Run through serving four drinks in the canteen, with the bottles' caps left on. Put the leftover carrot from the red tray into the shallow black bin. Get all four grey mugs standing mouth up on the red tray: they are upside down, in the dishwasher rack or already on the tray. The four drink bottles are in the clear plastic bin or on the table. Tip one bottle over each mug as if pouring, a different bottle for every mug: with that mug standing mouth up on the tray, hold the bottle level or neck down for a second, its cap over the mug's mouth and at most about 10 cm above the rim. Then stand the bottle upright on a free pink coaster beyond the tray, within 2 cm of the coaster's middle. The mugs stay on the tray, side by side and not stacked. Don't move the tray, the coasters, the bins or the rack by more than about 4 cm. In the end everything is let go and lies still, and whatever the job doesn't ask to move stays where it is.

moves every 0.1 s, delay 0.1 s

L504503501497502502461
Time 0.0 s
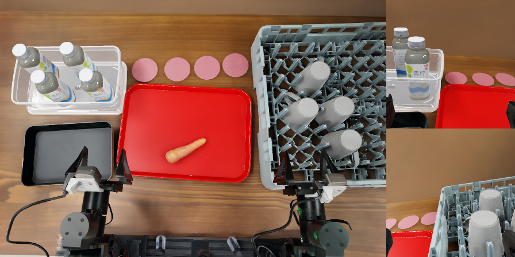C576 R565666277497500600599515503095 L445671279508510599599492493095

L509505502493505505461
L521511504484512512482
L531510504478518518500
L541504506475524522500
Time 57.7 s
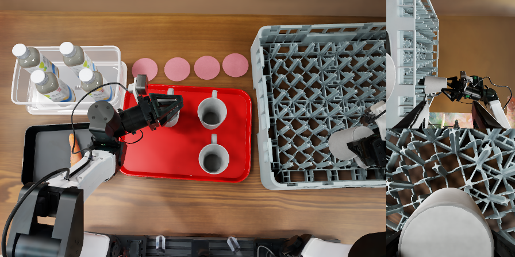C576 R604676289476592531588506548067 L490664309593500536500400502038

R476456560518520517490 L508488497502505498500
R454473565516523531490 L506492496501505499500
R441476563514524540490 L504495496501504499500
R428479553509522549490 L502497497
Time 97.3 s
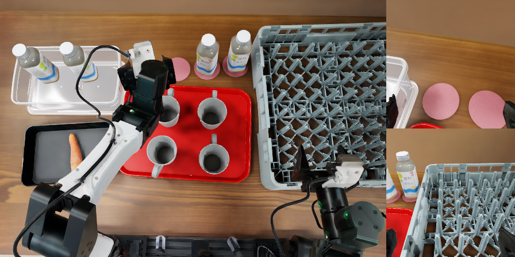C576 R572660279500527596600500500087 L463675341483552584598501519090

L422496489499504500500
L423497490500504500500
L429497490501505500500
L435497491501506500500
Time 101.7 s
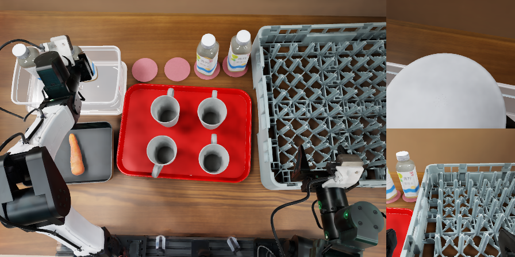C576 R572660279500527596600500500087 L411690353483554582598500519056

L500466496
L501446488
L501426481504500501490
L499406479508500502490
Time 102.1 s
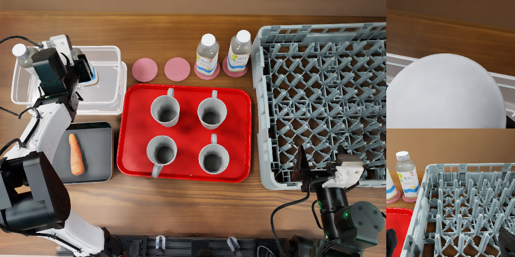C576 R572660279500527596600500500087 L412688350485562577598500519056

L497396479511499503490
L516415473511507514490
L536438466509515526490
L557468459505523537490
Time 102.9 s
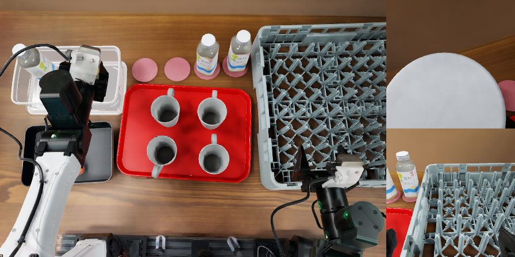C576 R572660279500527596600500500087 L439659330494544590591540486056

L562508457504526554490
L561516456503525554490
L560519457504525554490
L559520458505525554490
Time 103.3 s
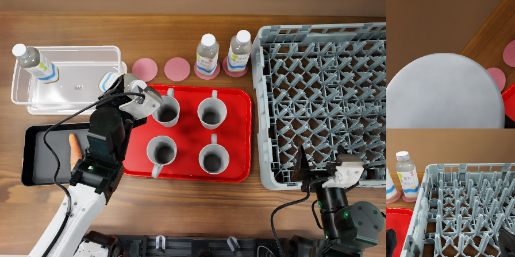C576 R572660279500527596600500500087 L463664315507538592552578464056

L557521458506525554490
L556523459507524553490
L555524460508524553490
L550527464507522550490
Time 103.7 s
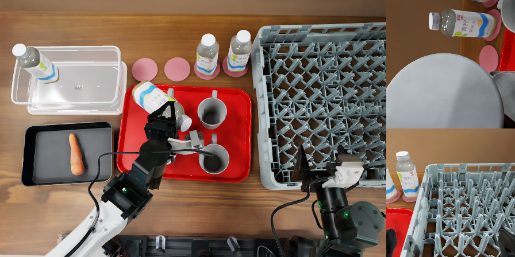C576 R572660279500527596600500500087 L487671301521538590495592462056

L545530467507520548490
L529522477507514538490
L518512486507509528490
L504499496506503516490
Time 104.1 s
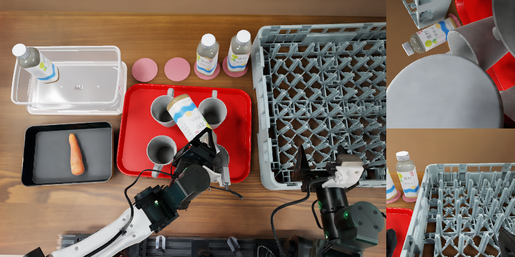C576 R572660279500527596600500500087 L502682289527544585448581474056

L499492500505500509490
L496490502505498505490
L497491502504498503490
L497492501504498502490
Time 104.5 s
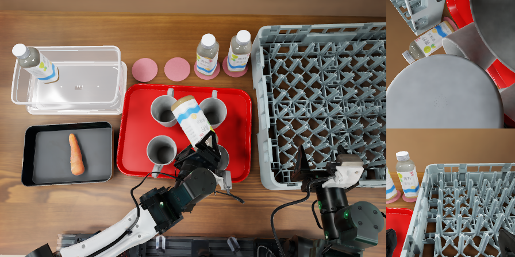C576 R572660279500527596600500500087 L503683289526545586440577478056

L498492501503498502490
L498493501503498501490
L498493501
L498496500
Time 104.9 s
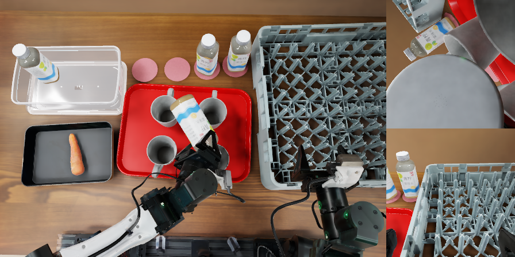C576 R572660279500527596600500500087 L503682289524543587439576479056

L499496500
L500497500
L500497500
L500497500
L501497499
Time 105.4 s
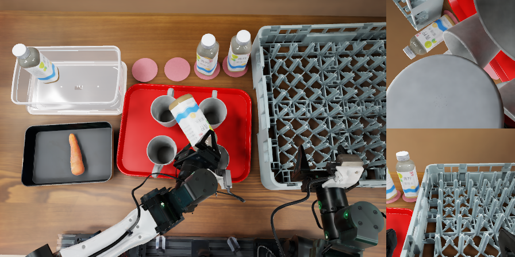C576 R572660279500527596600500500087 L502681289523543588438576479056

L501498499
L501500500
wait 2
L498498508498498496490
L495495516497496491490
L491488536493490479490
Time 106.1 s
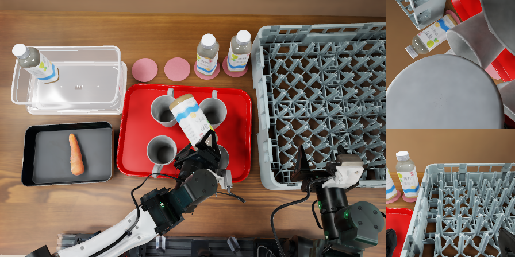C576 R572660279500527596600500500087 L503680290523542588440577479056

L485485553489484469490
L484485565485480460490
L485491568483480454490
L486497567482480449490
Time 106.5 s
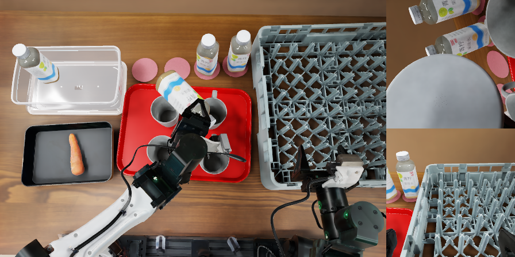C576 R572660279500527596600500500087 L497671308517542589471589464056

L487501565481479447490
L487508561481479446490
L487512559481478445490
L486523553481477445490
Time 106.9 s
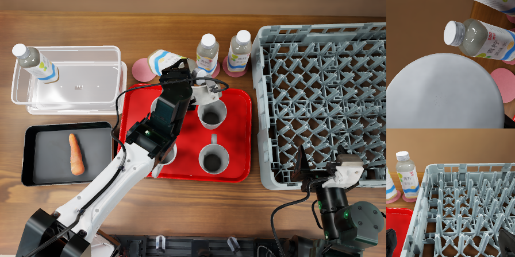C576 R572660279500527596600500500087 L493667331516547587527583450056

L486531548481477444490
L485544542480477444490
L485552538480476444490
L487555533482478449490
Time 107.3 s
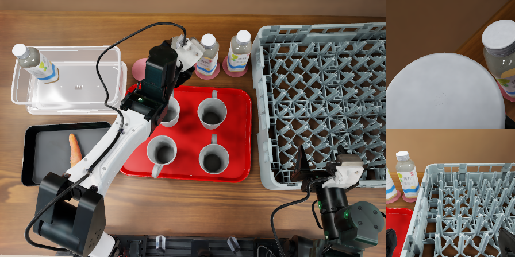C576 R572660279500527596600500500087 L488673347519552583575547454056

L489556527484480454490
L494548516488488468490
L498542507491494480490
L500529502494498489490
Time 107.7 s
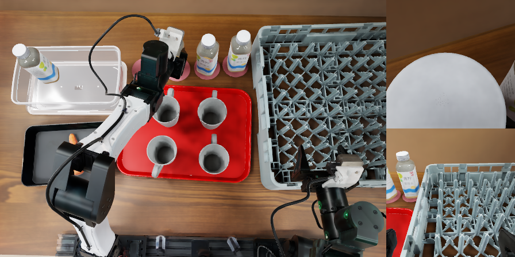C576 R572660279500527596600500500087 L485685356523553581594508467056

L500524499494500494490
L498523498494500496490
L498523498495500498490
L497523498495501498490
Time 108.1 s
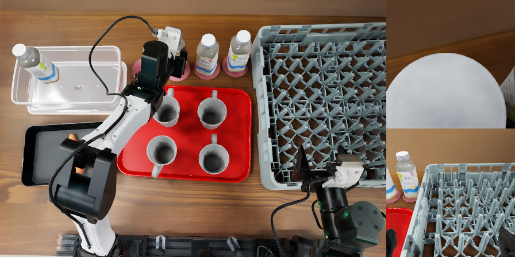C576 R572660279500527596600500500087 L486686357525552582595503469056

L497523498495501498490
L497521497495501499490
L497515497496500499490
L499508497
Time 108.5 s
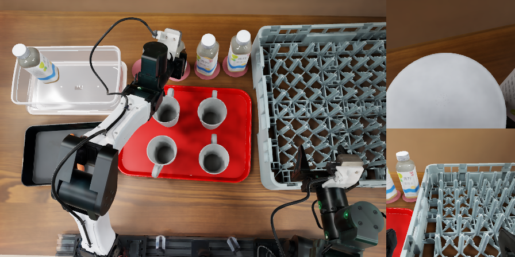C576 R572660279500527596600500500087 L486690357526554580595501469056

L499506497
L499505498
L499504498
L499503499
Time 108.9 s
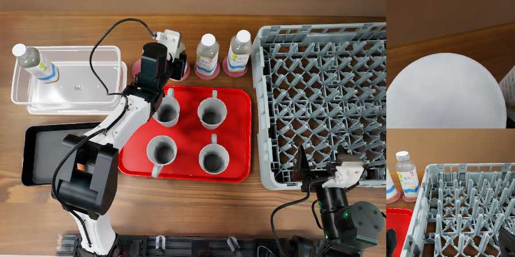C576 R572660279500527596600500500087 L486691357527555579595499468056

L499503499
L499503499
L499503499
L499503499
L499503499
L499503499
L499503499
L499502499
L499502499
L499502499500500501535
L499502499500500501535
L499501500500500501527
L500495503
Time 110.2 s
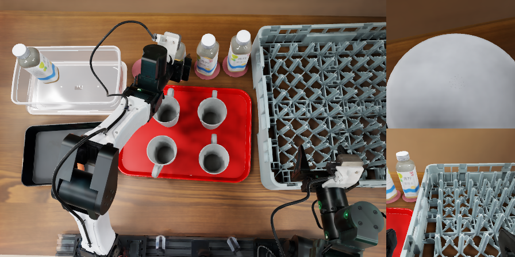C576 R572660279500527596600500500087 L485693356526556578595499468089

L501494503
L501494503
L501494503
L500488498
L499482492
L494467478
L490450465
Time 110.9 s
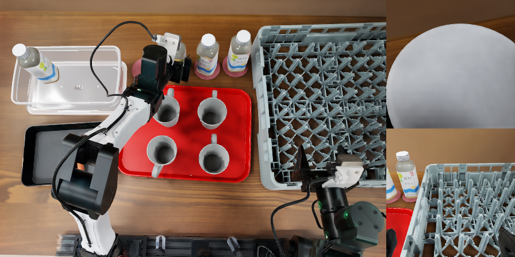C576 R572660279500527596600500500087 L485694354526558577595499468089

L470440465506496499500
L452443471508491499500
L433465476506486499500
L426482479504484500500
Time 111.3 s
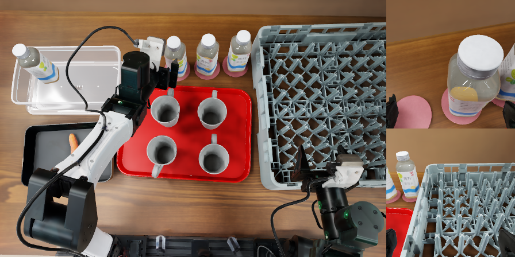C576 R572660279500527596600500500087 L477681345524556579596500472089

L423490482503483500500
L423488484505483500500
L422486486506482501500
L422487486506482501500
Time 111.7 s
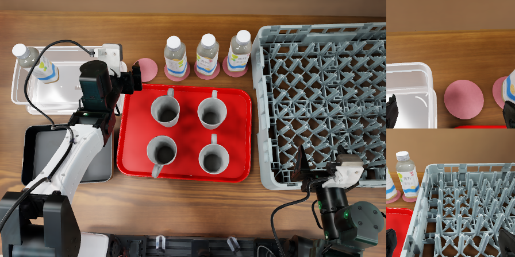C576 R572660279500527596600500500087 L446680341505555583600500494089

L421489487506482501500
L420491486505482501500
L420492487505483502500
L422496488504483502500
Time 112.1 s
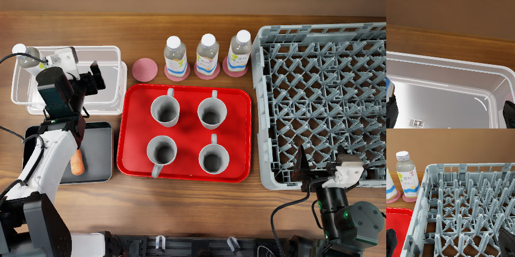C576 R572660279500527596600500500087 L417678339485551585598500517089

L427501490503485501500
L432504493502486501500
L450495499504490501500
L466488503505493502500
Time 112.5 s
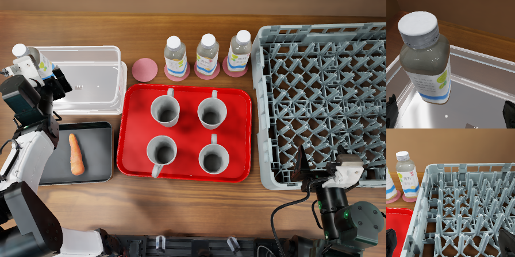C576 R572660279500527596600500500087 L391682335468551580593500537089

L484486505504497502500
L492487506504499501500
L497488505503500501500
L497489505503500501500
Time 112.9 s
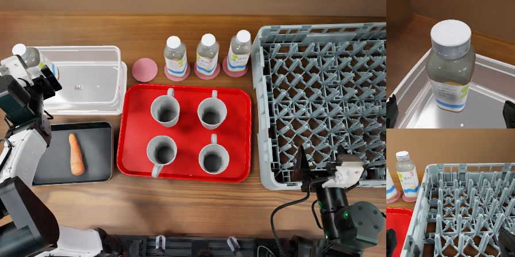C576 R572660279500527596600500500087 L385681335465549580592500540089

L497489505503500501500
L498489505503500501500
L498492504
L499495502
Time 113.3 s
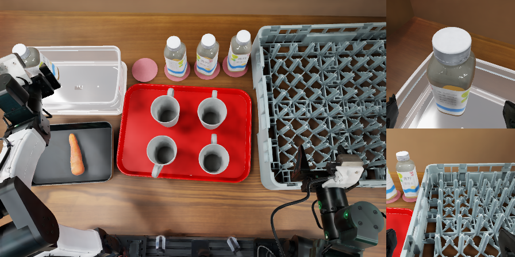C576 R572660279500527596600500500087 L385680336464548580592500540089

L500497501
L500498501
hold
hold
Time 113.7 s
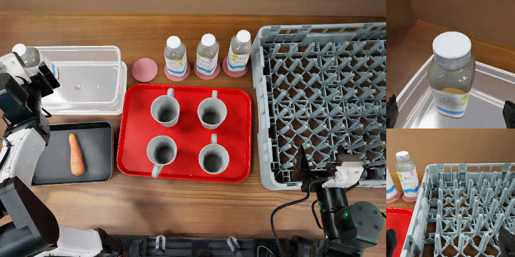C576 R572660279500527596600500500087 L385679337464547581592500540089

hold
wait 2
L498504506
L495508511
L491516519
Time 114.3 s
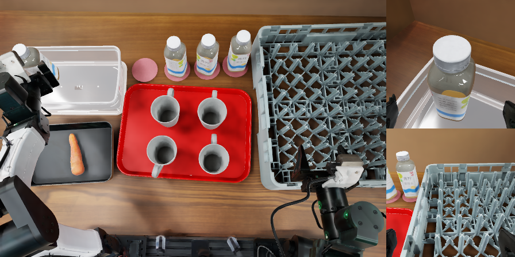C576 R572660279500527596600500500087 L384679338464546581591500540089

L489521524
L487523527
L488523527
L490518523
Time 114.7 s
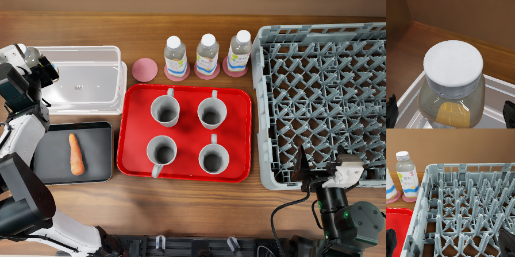C576 R572660279500527596600500500087 L380685346464547581591500540089

L492515519
L497508511
L500505505
L502502502
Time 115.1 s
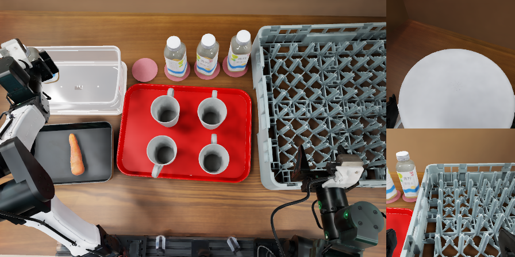C576 R572660279500527596600500500087 L377690352464547581591500541089

L502502502
L502503501
L502504501
L502504501499500499460
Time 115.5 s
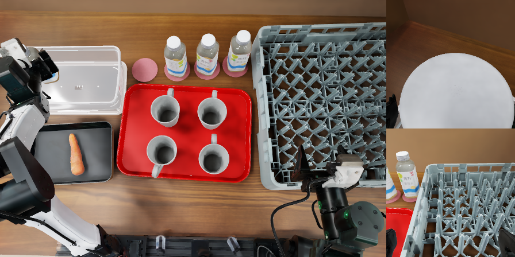C576 R572660279500527596600500500087 L377689352464546581591500541089

L502503501500500500460
L502501501500500500460
L502501500500500500460
L501501499500500500460
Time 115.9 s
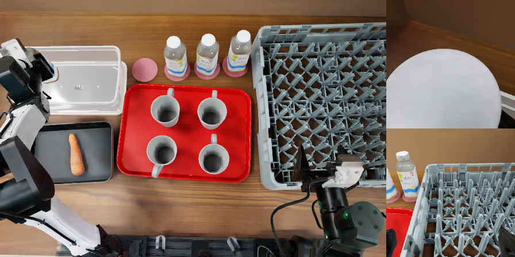C576 R572660279500527596600500500087 L377690352464547581591500541059

L501501499499500500460
L502483497
L503464495
L507443487
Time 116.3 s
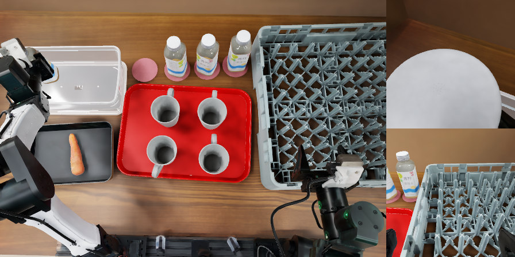C576 R572660279500527596600500500088 L377690352464547581591500541059

L510421482504500502490
L512401481508500505490
L515392480509501506490
L534407475508509519490
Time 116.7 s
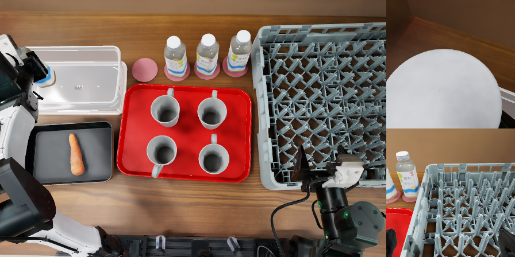C576 R572660279500527596600500500088 L380676345466554577591500541059

L552424470506517532490
L571451461500524544490
L575470458495526550490
L573486456493527554490
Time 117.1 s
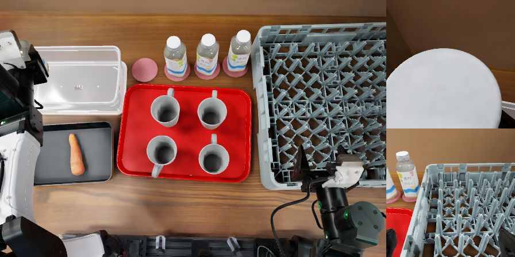C576 R572660279500527596600500500088 L397654336469536588594523524059

L572493457494527556490
L573504457494527557490
L574514457495527557490
L573525457495527558490
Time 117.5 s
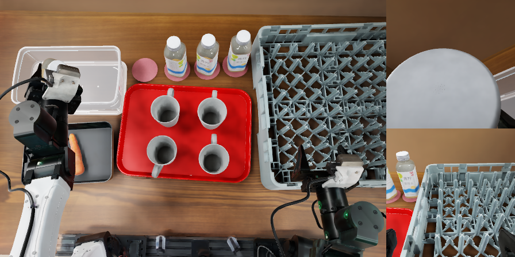C576 R572660279500527596600500500088 L421654321481524595573568497059

L572531457496527558490
L570537458497527558490
L569540458498527558490
L562541461500525555490
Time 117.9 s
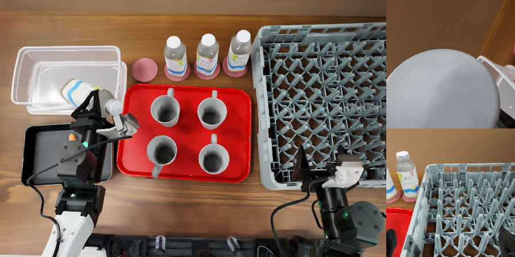C576 R572660279500527596600500500088 L446666307504522597523595478059

L556541463501522552490
L537532472502515541490
L521525480503509531490
L504511490504502519490
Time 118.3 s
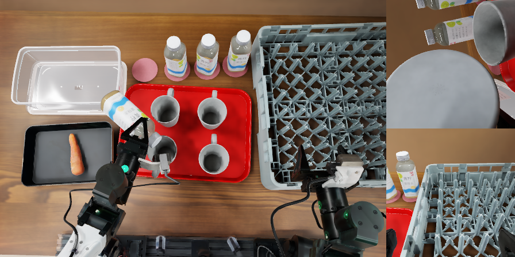C576 R572660279500527596600500500088 L464678295521527594472594479059

L498508494502500512490
L495506495501498508490
L496505495500499505490
L497505495500499504490
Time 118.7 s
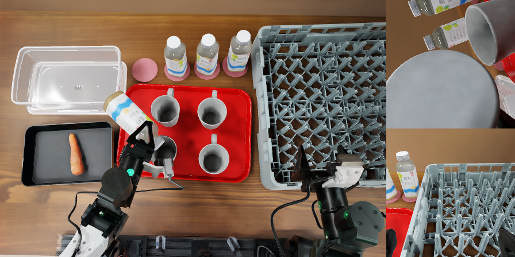C576 R572660279500527596600500500088 L465679294519526595462591483059

L497505496500499503490
L498503496
L498501498
hold
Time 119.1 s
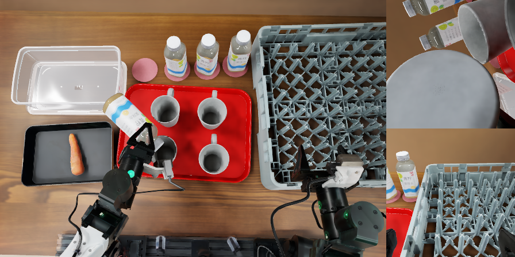C576 R572660279500527596600500500088 L464681294518527595460590482059

hold
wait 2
L503498506499499496490
L505497512499497492490
L513491532496492480490
